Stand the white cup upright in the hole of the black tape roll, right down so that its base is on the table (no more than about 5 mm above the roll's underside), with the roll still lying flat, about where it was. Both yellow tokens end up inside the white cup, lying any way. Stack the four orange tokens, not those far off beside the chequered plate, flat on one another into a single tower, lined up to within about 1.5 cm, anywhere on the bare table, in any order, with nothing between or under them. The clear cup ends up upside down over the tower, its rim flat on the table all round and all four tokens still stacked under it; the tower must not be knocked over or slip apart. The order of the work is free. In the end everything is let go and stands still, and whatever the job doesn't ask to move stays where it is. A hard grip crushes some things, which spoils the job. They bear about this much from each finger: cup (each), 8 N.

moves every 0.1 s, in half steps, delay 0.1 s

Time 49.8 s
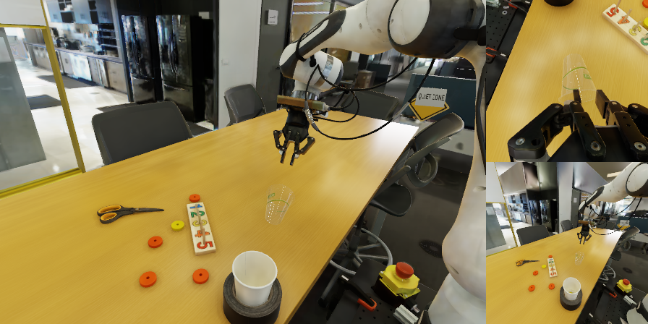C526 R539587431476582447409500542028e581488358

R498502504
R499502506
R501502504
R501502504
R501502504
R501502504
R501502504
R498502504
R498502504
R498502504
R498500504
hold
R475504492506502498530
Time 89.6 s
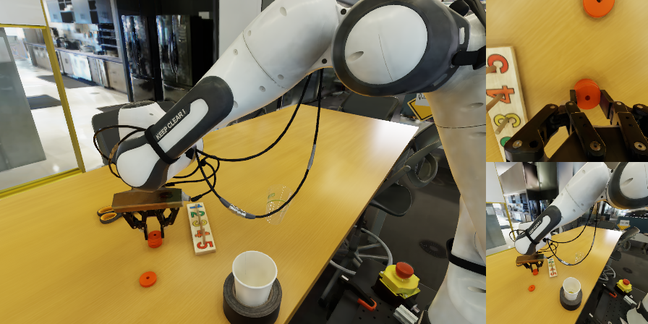C526 R447621381500600500403500477037e543498338

hold
R500498503
hold
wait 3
R502500499500500500522
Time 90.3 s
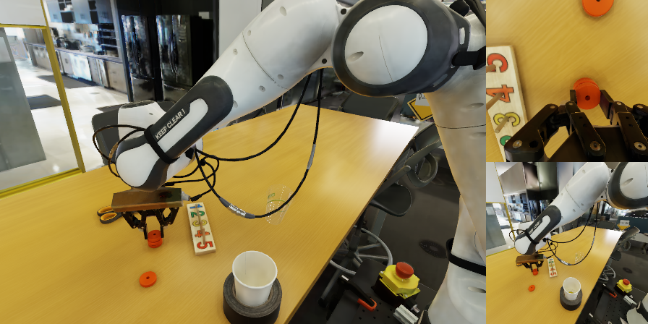C526 R447621381500600500403500477037e543498338

R502500499500500500522
R502500499500500500522
R502500499500500500514
R503500500500500500505
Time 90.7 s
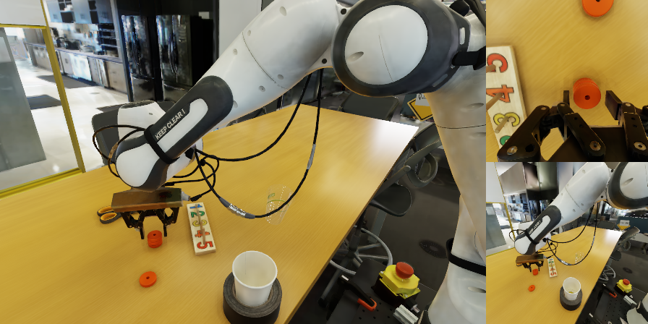C526 R447621381500600500403500477059e543498338

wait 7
R502478493
R503458488
R508450453500498500500
R516446421
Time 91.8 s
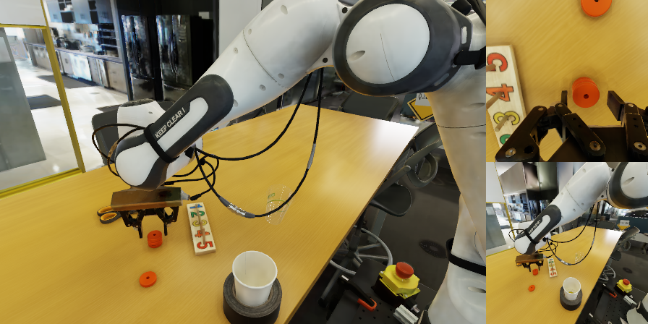C526 R446619381499600500403499477058e544498337

R528464385497496497500
R539482363497496497500
R543502371497496497500
R541516388499496498500
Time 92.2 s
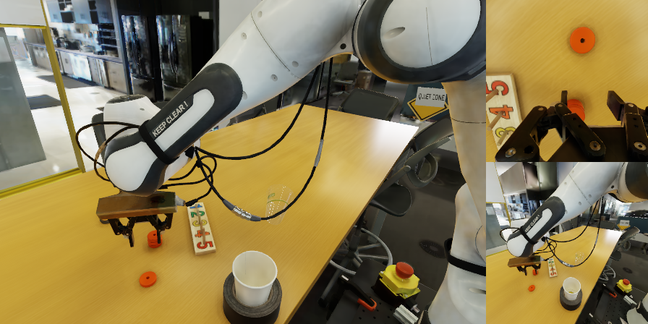C526 R447615364500600500403500475058e547493332

R533528420
R526534443
R518532468
R513530482
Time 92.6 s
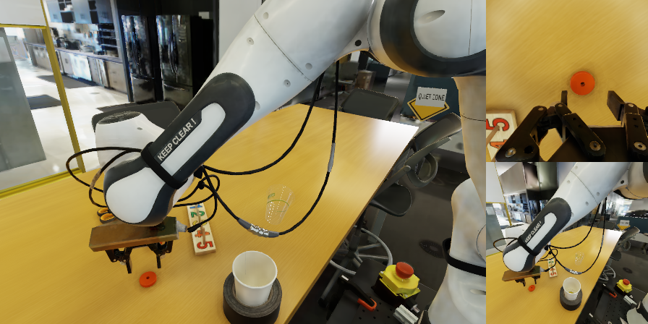C526 R451621353501600499404501473058e548491328

R507524492
R502524493
R499520496
R497518497
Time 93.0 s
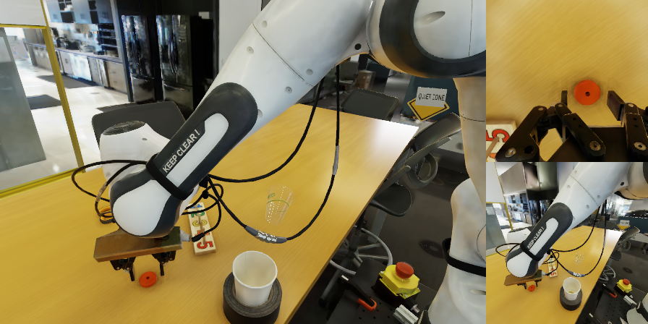C526 R452624352501600500404501473058e547492328

R497512497
R497508497
R497506497
R497504497
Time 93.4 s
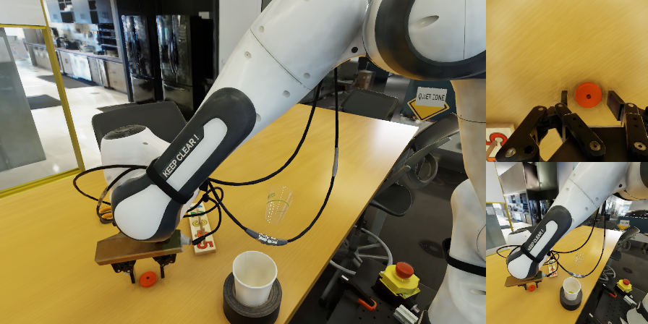C526 R452625352501600500404500473058e546492328

R497504497
R497504497
R497502497
hold
hold
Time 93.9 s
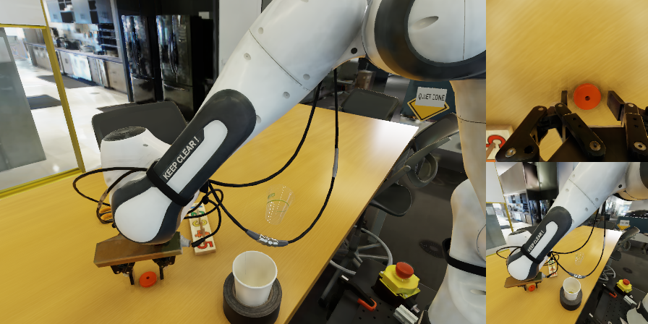C526 R452625351500600500404500474058e546492328

hold
hold
hold
hold
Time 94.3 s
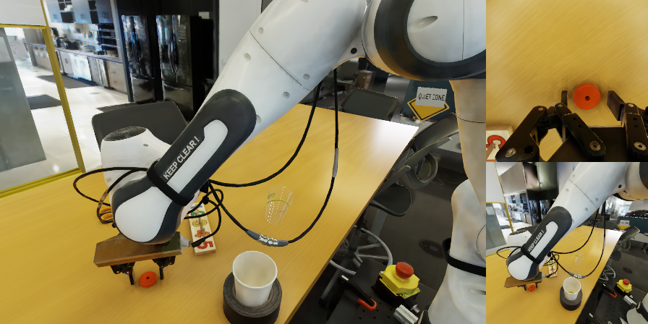C526 R452625352500600499403500474058e546492328

R500500500500498500460
R500500500500498500460
R500500500500498500460
R500500500500498500460
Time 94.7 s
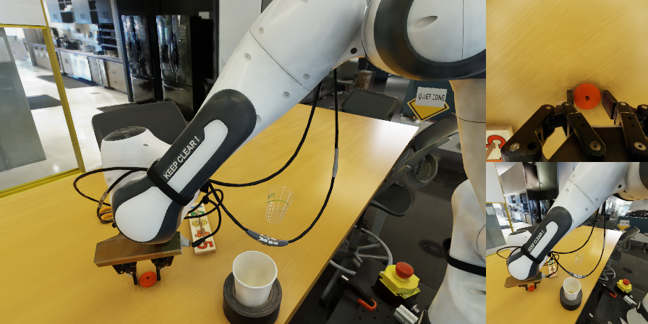C526 R452625352500600499404500474040e546492328

R500500500500498500464
R500500500500498500464
R500500500500500500464
hold
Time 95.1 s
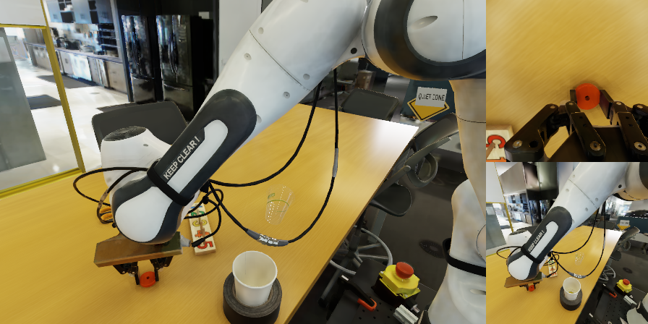C526 R452625352500600500404500474036e547492329

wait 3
R498474507
R498450514
R494424546
R493406577
R492406614
R489416637
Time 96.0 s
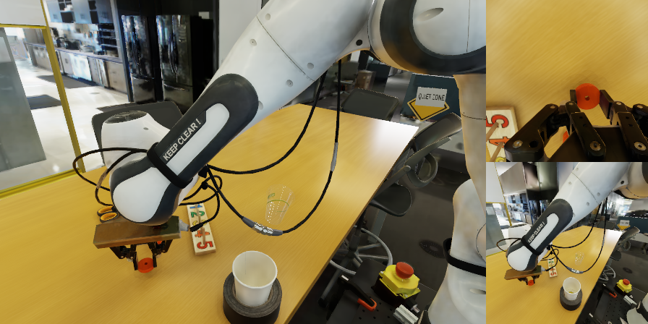C526 R449616361498600501403498474036e549491330

R491456626496498495490
R487494602496498495490
R486530560493498495490
R484552525493498495490
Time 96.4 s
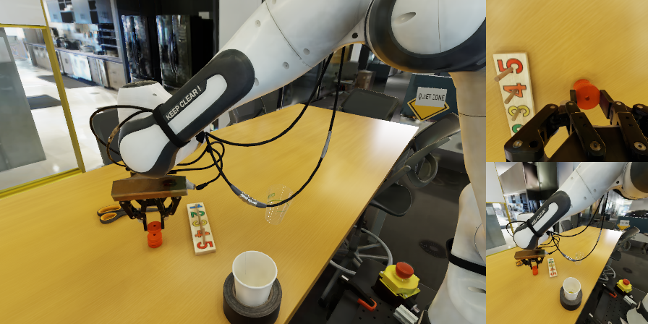C526 R449611380498600502403499474036e549492335

R485548504493498495490
R485536497
R485516497
R485504497
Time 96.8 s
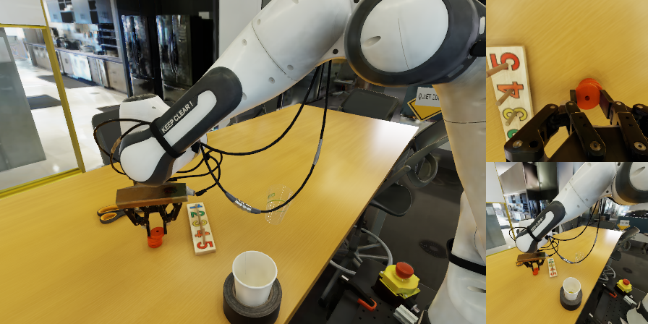C526 R449617381501600501404501474036e546496337

R485496497
R486498496
R486498496
R489498496
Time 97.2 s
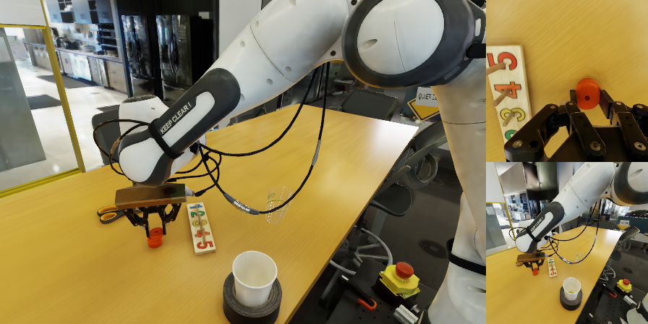C526 R448617381500600500404500473036e545496337

R493500498
hold
hold
R506500501
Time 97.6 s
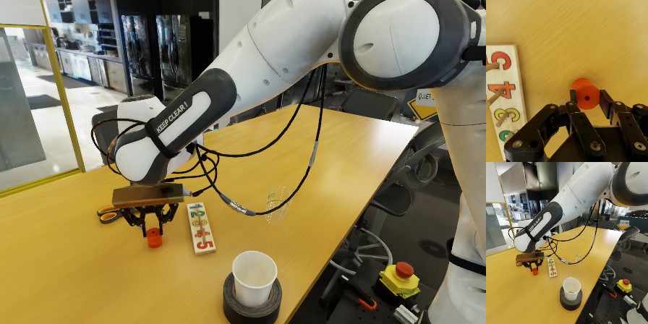C526 R447618380499600499404499473036e545497337

R507498499
R506498498
R504498499
R502498499
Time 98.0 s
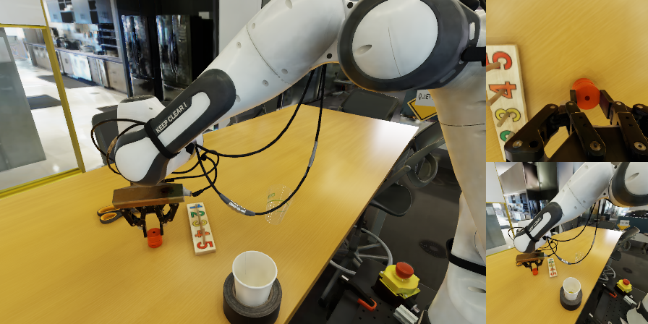C526 R447618380500600499404500473036e544497337

R502498499
hold
R502498499500500500514
R502498499500500500510
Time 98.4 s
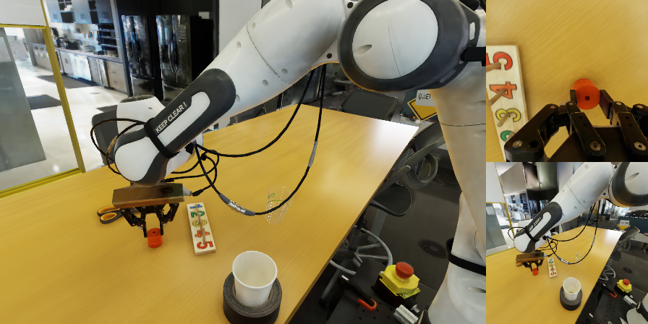C526 R447618380500600499404500473036e544497337

R502498499500500500510
hold
hold
hold
